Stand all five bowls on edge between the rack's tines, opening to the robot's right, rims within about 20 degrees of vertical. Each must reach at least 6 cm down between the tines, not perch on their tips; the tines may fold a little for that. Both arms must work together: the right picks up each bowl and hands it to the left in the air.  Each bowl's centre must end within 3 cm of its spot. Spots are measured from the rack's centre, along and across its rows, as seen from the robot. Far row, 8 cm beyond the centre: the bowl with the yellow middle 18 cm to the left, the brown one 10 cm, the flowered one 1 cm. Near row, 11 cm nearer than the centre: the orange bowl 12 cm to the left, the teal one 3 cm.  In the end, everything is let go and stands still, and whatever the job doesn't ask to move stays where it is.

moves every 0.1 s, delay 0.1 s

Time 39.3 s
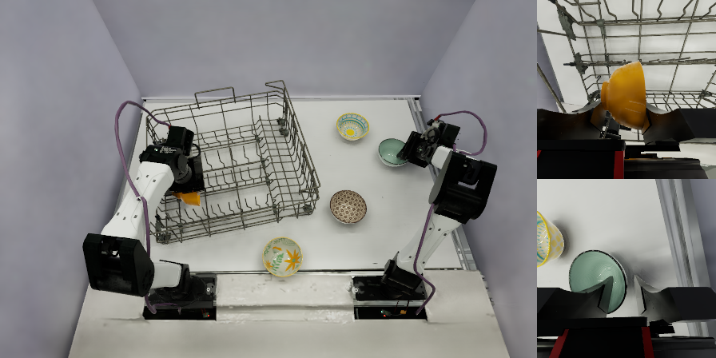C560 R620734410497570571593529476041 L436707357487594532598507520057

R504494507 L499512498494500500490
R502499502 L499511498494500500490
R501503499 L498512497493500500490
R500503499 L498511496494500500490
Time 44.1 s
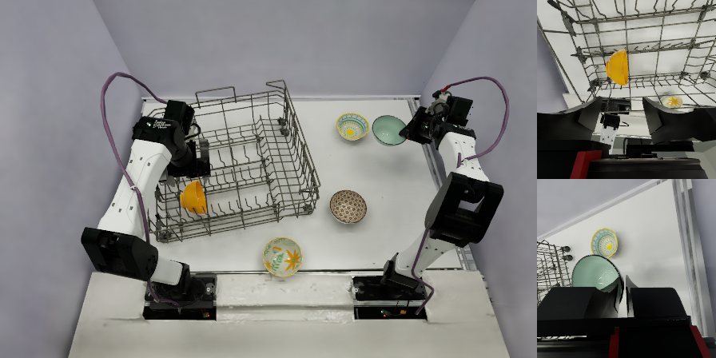C560 R605698409485560579592537489007 L443686357496596529599500514082

R450463494511490513493 L543454507516509484500
R459467497511491511493 L533462505513507486500
R462467498511492511493 L533463506513506486500
R463467499512492510493 L536461508515507486500
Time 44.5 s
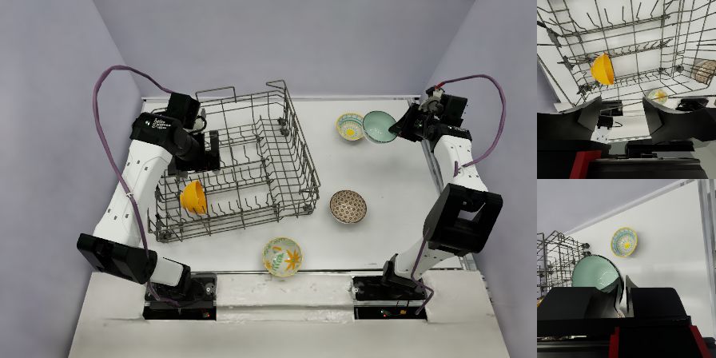C560 R593691407475554580589545497007 L453677358509592538599488505082

R466469500511492509493 L533464509514506487500
R463466499512491510493 L535461511516507486500
R461464498513491510493 L536458513517507485500
R466468498512492509493 L533460512516506486500
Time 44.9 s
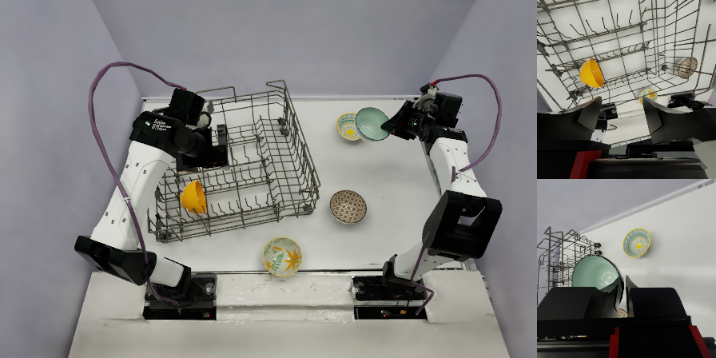C560 R586686406469549581587550503007 L461671359520588543598479499082

R462466497513491510493 L537457513518507484500
R461464498513491510493 L538456514518507484500
R467469498512492509493 L534460513517507485500
R463467497513491510493 L537454513519507484500
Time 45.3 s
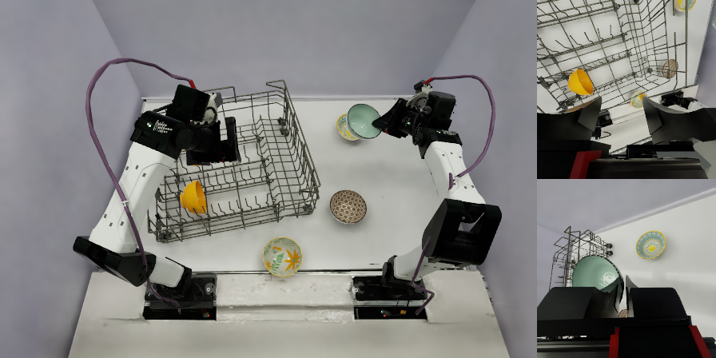C560 R576681405462542582583554511007 L469665361531581550595469490082

R461466496514491511493 L539453514519508483500
R466469497513492510493 L535456512518507484500
R462466496514490510493 L537451512519508483500
R461464496515490511493 L539450513519508482500
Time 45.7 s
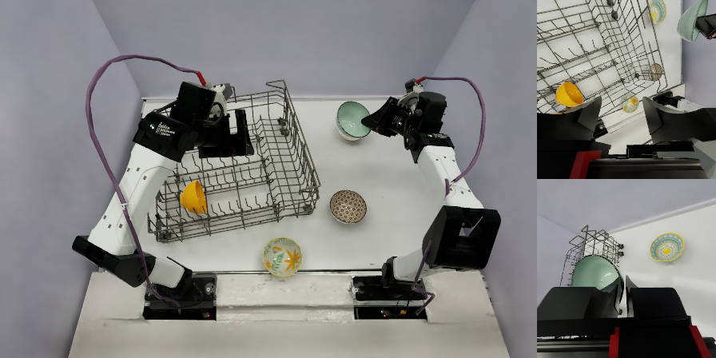C560 R567677404455535582579558519007 L478659363542572555590461481082

R467468496513492510493 L534454511518507484500
R462467494514490511493 L537451511519507483500
R459465493516490511493 L538450512519508483500
R453464492517488513493 L531455509516506485500
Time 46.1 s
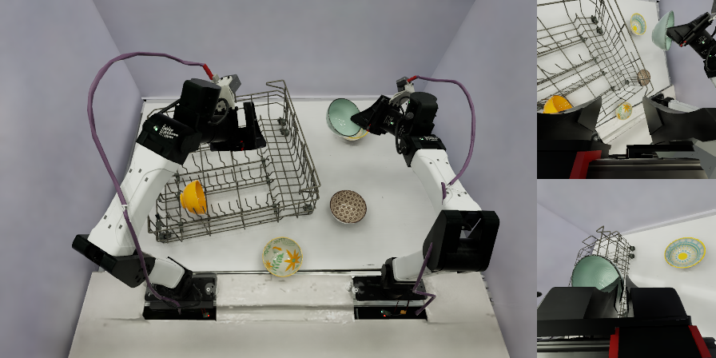C560 R558673404448527581574562527007 L486652365552562559585454473082

R449462491518487513493 L522463507513505488500
R450460491519488514493 L514469507510503491500
R452460491520488515493 L511473505509502493500
R452463491520488515493 L509475504508502494500
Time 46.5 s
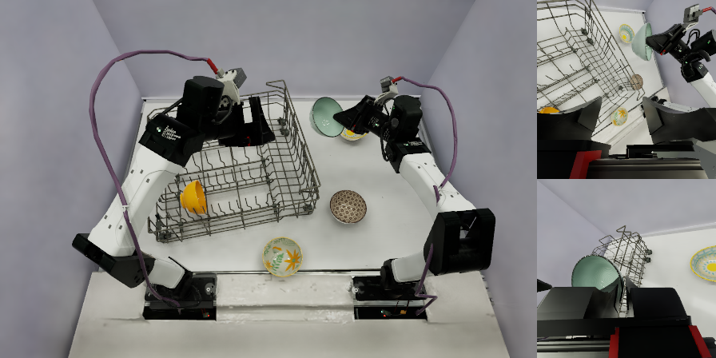C560 R544668401438514577565564541007 L491648366558555560581451467082

R453466492519488515493 L509476504508502494500
R455470494518489515493 L508479504507502495500
R461475495516491514493 L506487503505502496500
R468478495514492513493 L504495502
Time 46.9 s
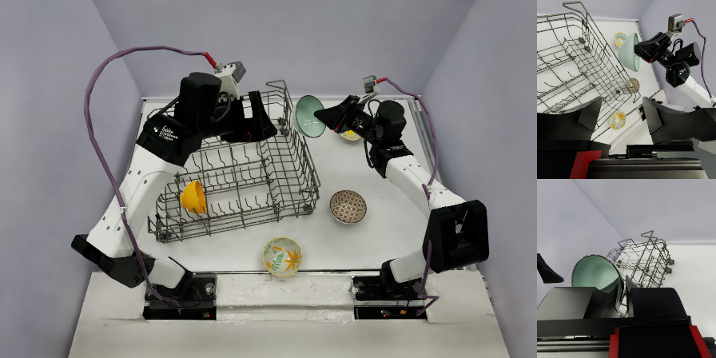C560 R529663399428498570552564556007 L493643367561548563578449463082

R480479496512495510493
R485479497511496510493 L500503500
R487482496510497509493 L499504500
R486485496509497509493 L499505499
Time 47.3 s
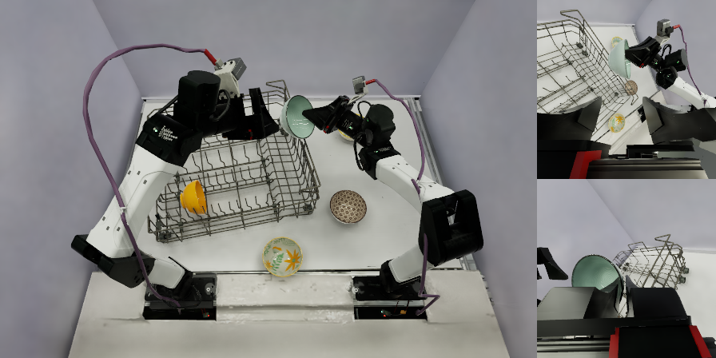C560 R522660398425488565544563564007 L494641368563545563576449461082

R487488496508497508493 L499505499
R489489496507497507493 L499505500
R491488497507498507493 L499505500
R491489497506498507493 L499505500
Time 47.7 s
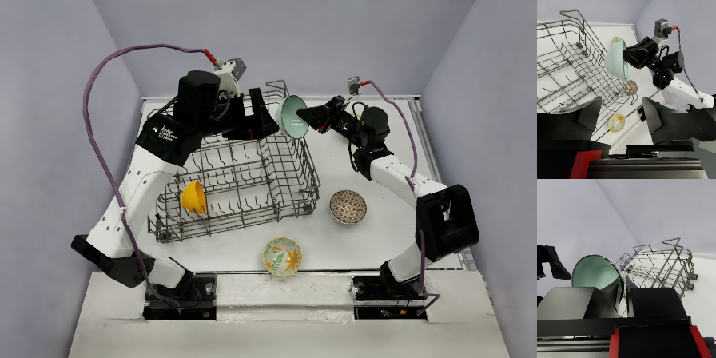C560 R518659397423483561540562568007 L494641368563545563576449461082

R490489496506498507493 L499505500
R493490497505498506493 L499504500
R496490498505499505493 L499502499
R499489499504500505493
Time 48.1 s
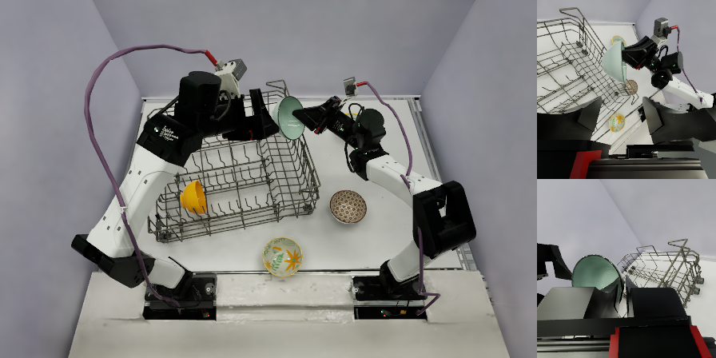C560 R515659397422480559537561570007 L494642368563546563577449462082

R500490499504500505493
R500490499504500505493
R500490499504500505493
R500492499503500504493
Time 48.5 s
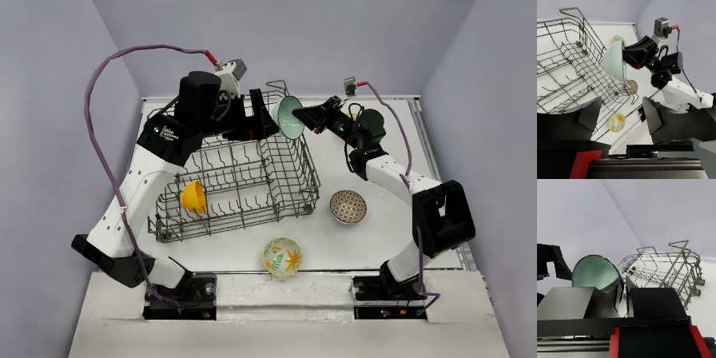C560 R515658397422478559536561571007 L494642368563546563577449462082

R500493498502500503493
R500496498
hold
hold
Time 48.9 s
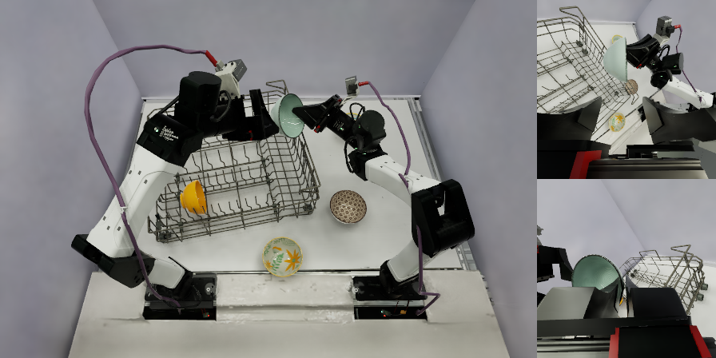C560 R515656396423474558534560572007 L494642368562547563577449462082

hold
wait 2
L504506507500500499500
L509513513499500497500
L514519520499501495500
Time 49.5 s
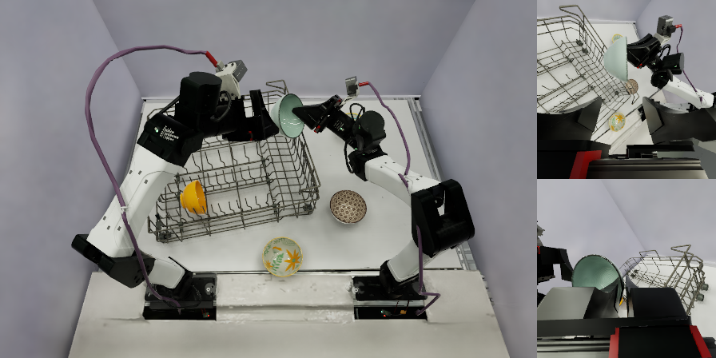C560 R515656396423474558534560572007 L494644368562548562577449462082

L519517524500502493500
L523512528502502493500
L523509531503501494500
L518503525504500495500
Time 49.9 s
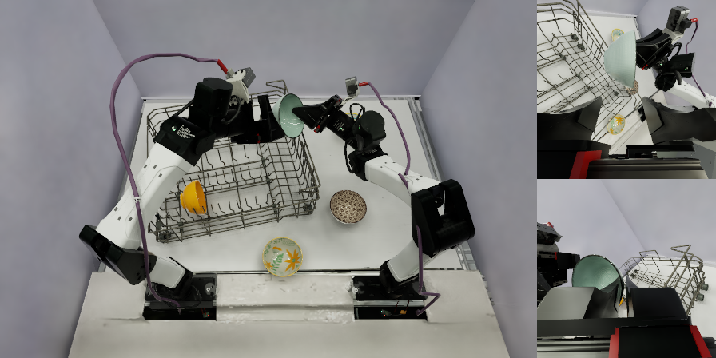C560 R515656396423474558534560572007 L498652372564549559576446464082

L516502522504500496500
L515501519504500496500
L515501520504500497500
L512502517503500497500
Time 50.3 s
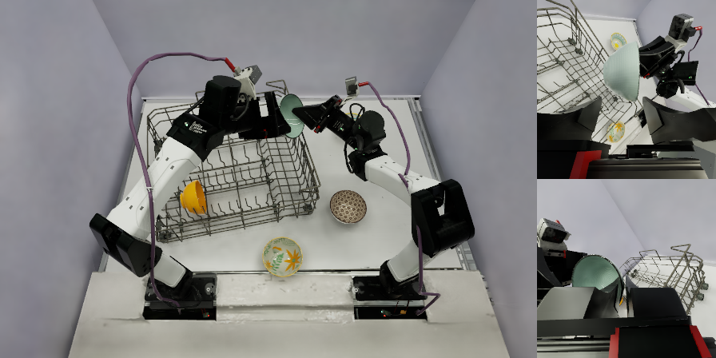C560 R515657396423475558534560572007 L502655378564547560575445463082

L511503515502500498500
L510500513503500498500
L510500513503500498500
L510500513503500498500
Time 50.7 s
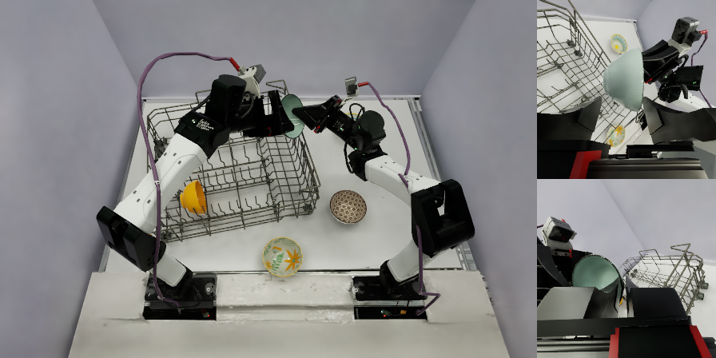C560 R515657396423475558535561572007 L504657381564547560575444464082

L511499512503500498500
L511499511503500498500
L510498511503500498500
L508496509503500498500
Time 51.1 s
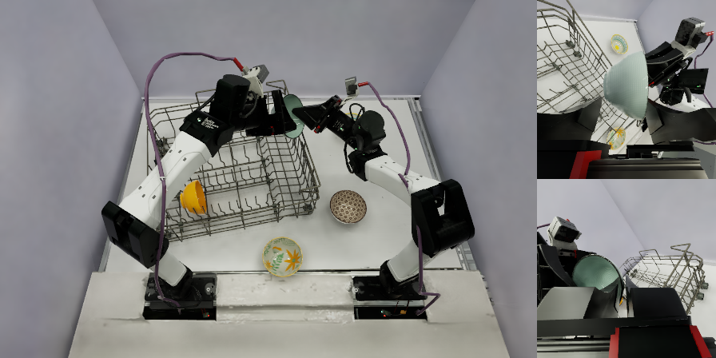C560 R515657396423475558535561572007 L506659383565547560575444464082

L506494507503500498500
L505493506503500498500
L505492506504500498500
L505492506504500498500
L505491506504500498500
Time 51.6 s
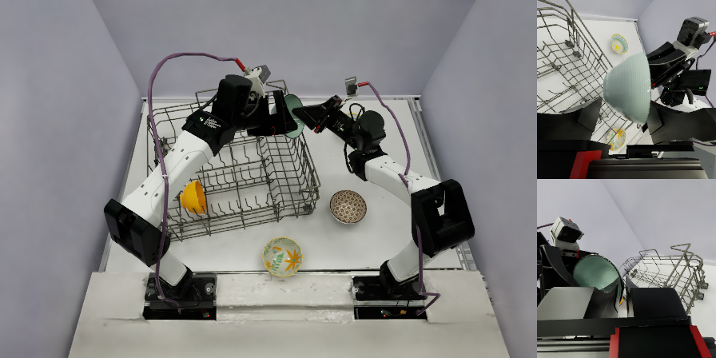C560 R515657396423475558535561572007 L507660384565547560575444464082

L504493505503500498500
L504494503
L502494502
L501494500
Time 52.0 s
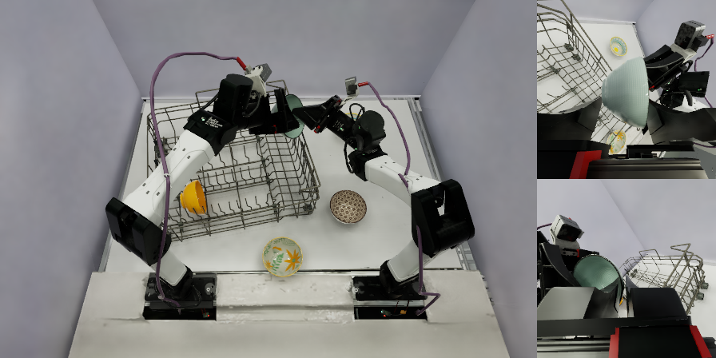C560 R515657396423475558535561572007 L508659385565546560574444462082

L500495500
L500496500
L500498500
L499499499
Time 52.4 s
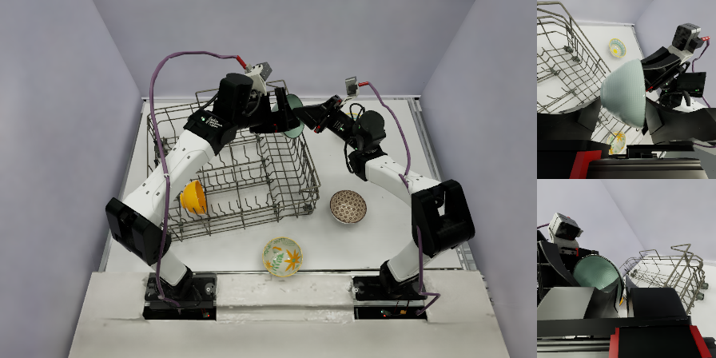C560 R515657396423475558534561572007 L508658385566544561573444462082

hold
hold
hold
L499501499499500500460
L499501499499500500460
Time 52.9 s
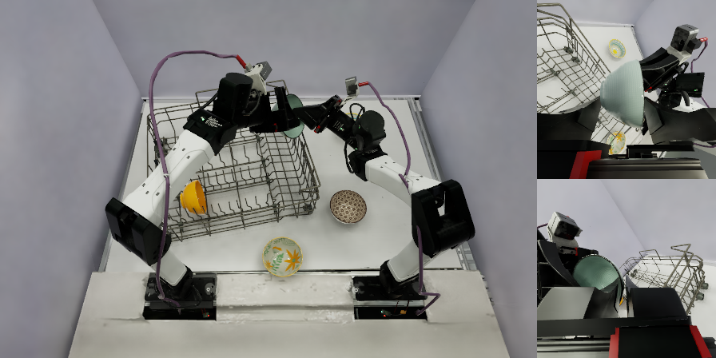C560 R515657396423475558534561572007 L508658385566544561573444462076

L499501499499500500460
L502499498499501499460
L501499498500501499460
L502499498499501499460
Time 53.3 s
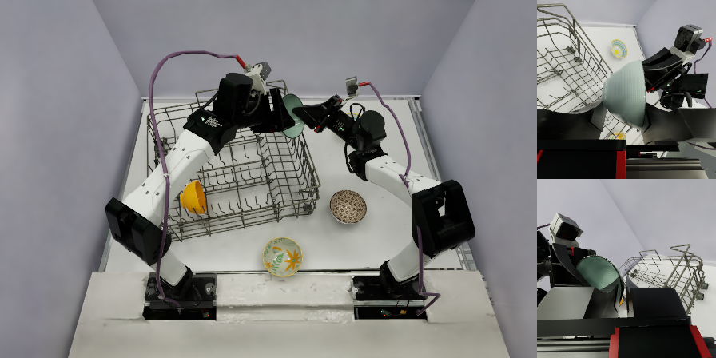C560 R515656396423475559535561572007 L507658386564545562575445462056

R499501500501500500524 L501499498
R499501500501500500524 L501499498
R500501500501500500521 L501499498
R500504501 L501498501
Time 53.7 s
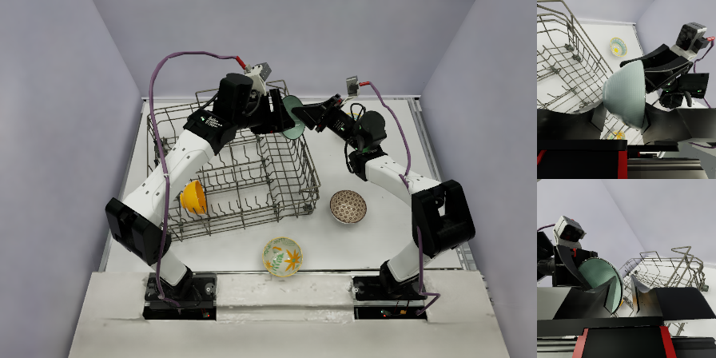C560 R515655396423473558534559573029 L507659385565546561574444463055

R499506502 L500497502
R499507502 L500497503
R499507502 L500497503
R507510497497501498513 L500497502
R514512492496501497513 L500497502
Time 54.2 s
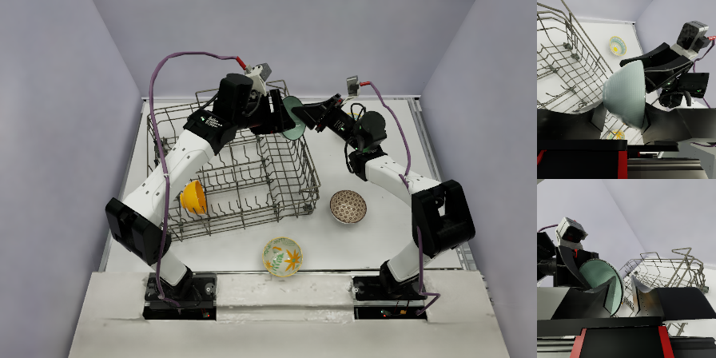C560 R515655396423472558534559573030 L508659385565546560574443463055

R524516488491503493509 L500497502
R530514485488504489500 L500497502
R535516490484506485500 L492497498501499501490
R535524494480507483500 L484498494500497503490
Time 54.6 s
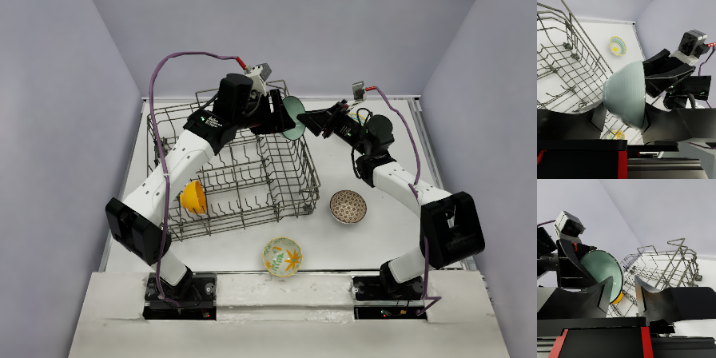C560 R521657392424479561539561569042 L508659385565546560574443463055

R535537503477506482500 L473500488498495505490
R536542511476506483500 L464502481496494507490
R538538516479505484500 L455504477494492509490
R537533515482504486500 L451507475493491511490
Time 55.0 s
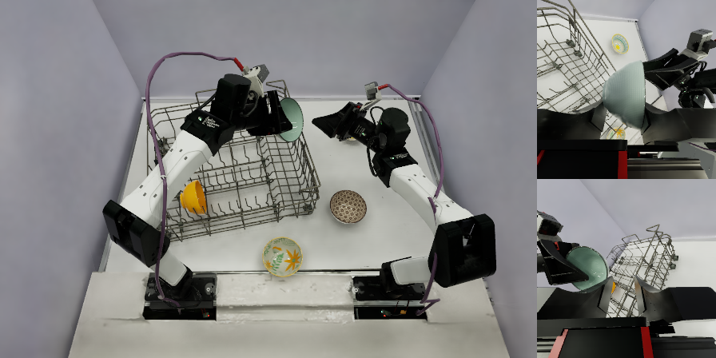C560 R532663392428502570554565554042 L504659383563549560576445465055

R536532516484502488500 L451514474491490513490
R535533517484502489500 L453522474489490514490
R535533518485501490500 L453526474487489516490
R535529518486501491500 L452527473487489516490
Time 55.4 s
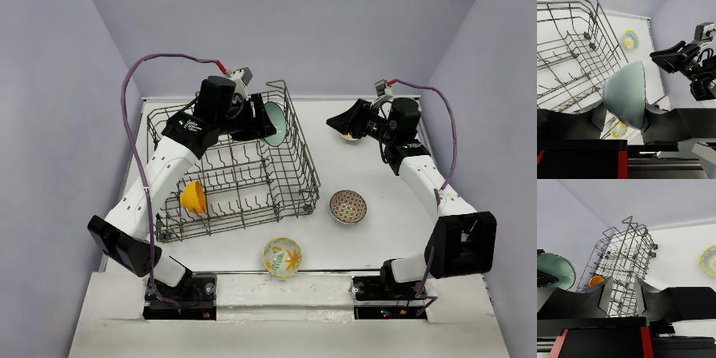C560 R544671398434520573565564541042 L493658378554556563582449474055

R534526517488500492500 L451527472486488517490
R534525517489500492500 L450525472487488517490
R534525517489500493500 L450526472487487517490
R534524517489500493500 L451526472487487517490
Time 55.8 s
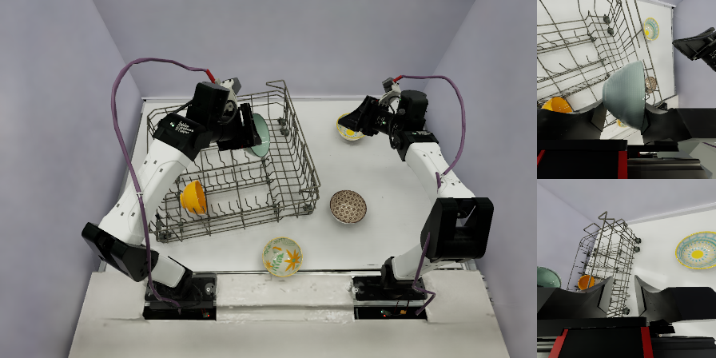C560 R553678404439532572571562533042 L485663373543567561589457485055

R534524518489500494500 L452529473487487517490
R534524517490500494500 L454533472486487517490
R534524517490500494500 L456539473485487516490
R534525517490500494500 L458543474485487516490
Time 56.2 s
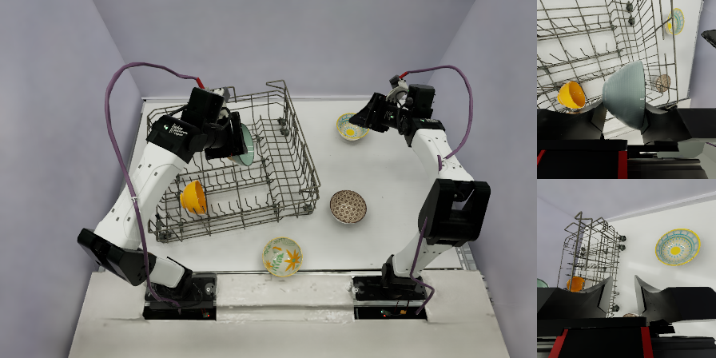C560 R565686411445544571577559524042 L474669368527577558595468498055

R534525518490500494500 L462545476486487515490
R534526518489501494500 L465545477487487514490
R535528517489502494500 L470545480489488513490
R535529517489502494500 L473544482490489512490
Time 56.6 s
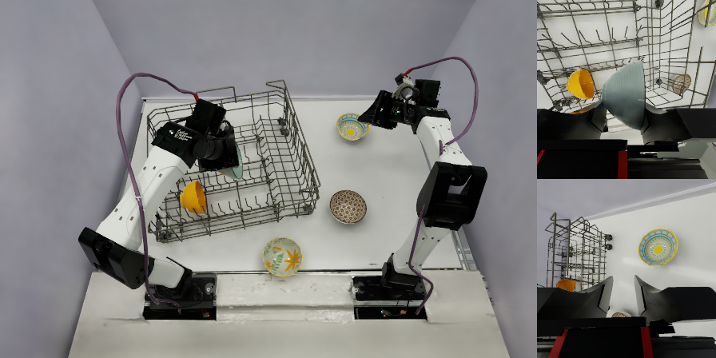C560 R575693418449553568581555519042 L467680364513585551598480509055

R535531516489503494500 L477544485492490511490
R535532517489503494500 L481543489494491510490
R533533517488503494500 L484530491496492508490
R532534517488503493500 L486517492498494506490
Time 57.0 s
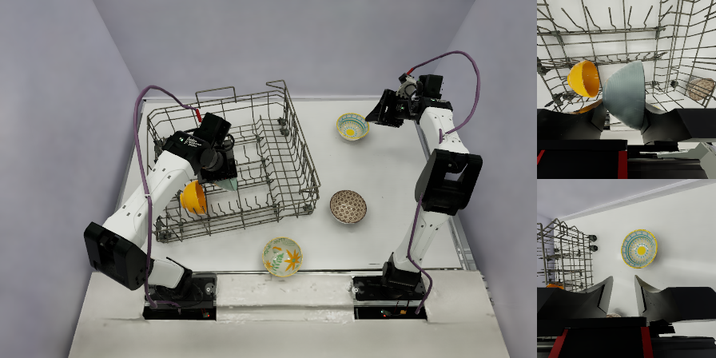C560 R583700424454560565585551513042 L463692362504589544598488516055

R523526509491502495500 L488507493499495505490
R519527505491502496500 L488506492499496505490
R516525504491502497500 L488507490498497505490
R517524509493503497500 L488507488497497505490
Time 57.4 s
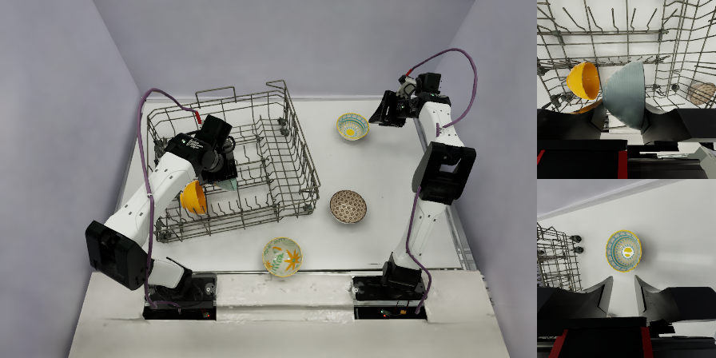C560 R589709429460568561589546507042 L463694363502589545598489519055

R514520506494503498500 L489507489497498505490
R510520502493502499500 L492504491497498504490
R508516501495502499500 L494503492497499503490
R506515504496501499500 L497502494498500502490
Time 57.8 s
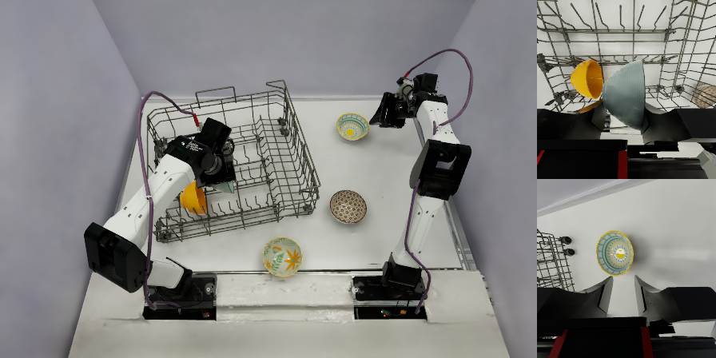C560 R592714432463572559590543504042 L460695361498589545597492521055

R505516502496501500500 L498502496
R503516503496501500500 L499501498
R502515503496501500500
R502513504497501500500
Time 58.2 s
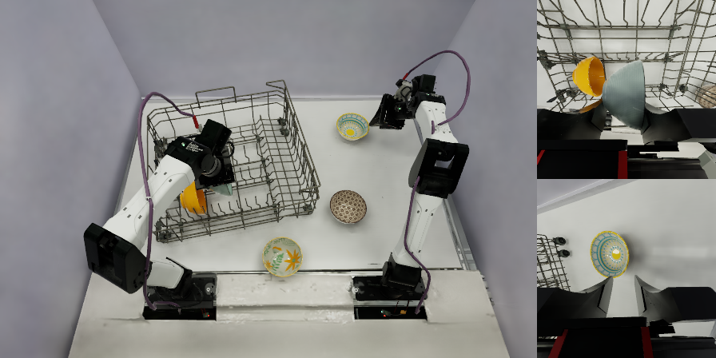C560 R593718433465574558591542502042 L460696360496590543597494522055

R502511505
R502508504
R502506503
R501503503
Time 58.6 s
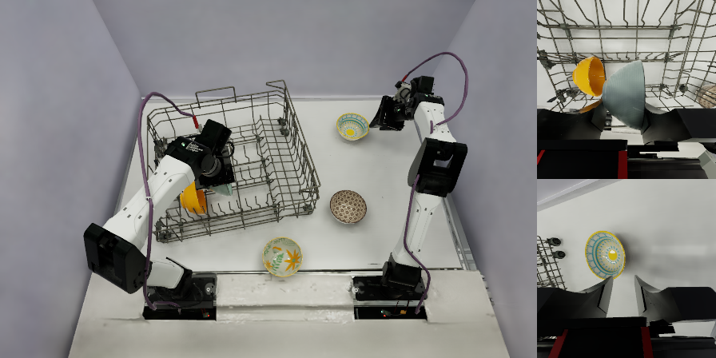C560 R594720433466575557591541500042 L460696360496590543597494522055

R501502503
R501502503
R501502503
R500503501
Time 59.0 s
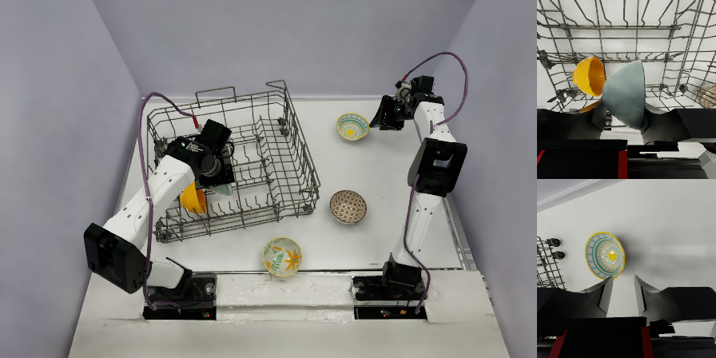C560 R594720434466575557591541500042 L460696360496590543597494522055

R499504499
R499503497
R499501497
R499500498
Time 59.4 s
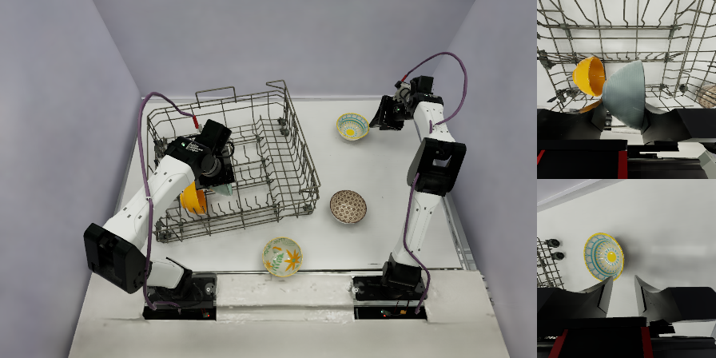C560 R594721434466575557591541500042 L460696360496590543597494522055

R498499499
R498499500
R498499500
hold
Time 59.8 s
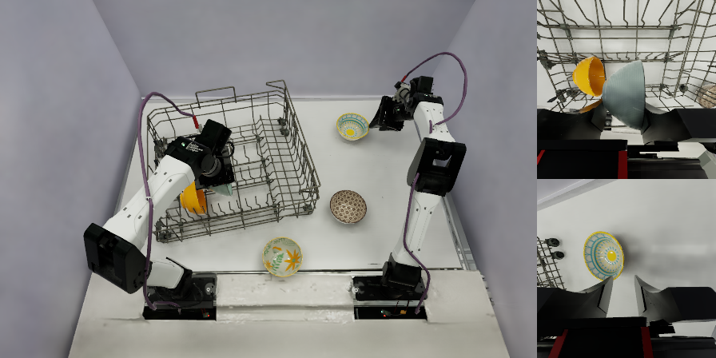C560 R594721434466576556591541500042 L460696360496590543597494521055

hold
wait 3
R498506506 L501506503498500501490
R495513511 L501513505497500502490
R492521518 L502519506495500503490
